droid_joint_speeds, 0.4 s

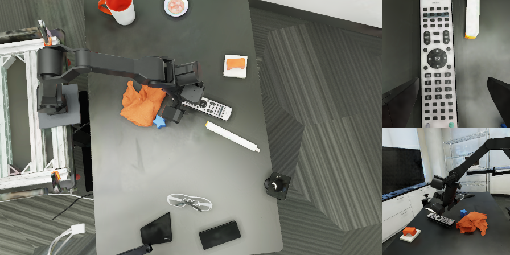R joints -5 113 78 -31 11 25, 449 -70 63, 38 -23 -90, -54 -84 -1, 73. Camera 409 -340 1125, 3 17 -98, 99 -15 0

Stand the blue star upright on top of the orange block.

[-0.06, -1.08, -1.19, 0.42, 0.27, 0.08, 0.14]
